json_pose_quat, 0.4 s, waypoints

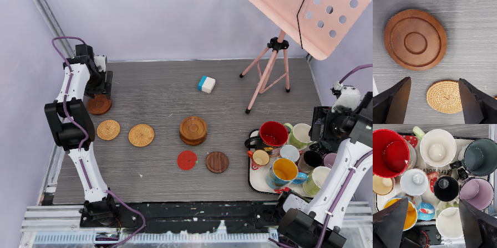R 193 -392 255, 63 -6 -77, -8 -100 1, 65. L 469 383 99, 37 5 -93, -2 -100 -6, 62. Camera -172 10 951, 50 2 -86, -1 -100 -2
{"right": {"position": [0.193, -0.392, 0.255], "rotation": [0.017, 0.941, -0.036, 0.336], "gripper": 0.065}, "left": {"position": [0.469, 0.383, 0.099], "rotation": [0.028, -0.982, 0.017, -0.187], "gripper": 0.062}}

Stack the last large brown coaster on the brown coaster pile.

{"right": {"rotation": [0.017, 0.941, -0.035, 0.336], "gripper": 0.066}, "left": {"position": [0.493, 0.388, 0.071], "rotation": [0.028, -0.975, 0.016, -0.221]}}
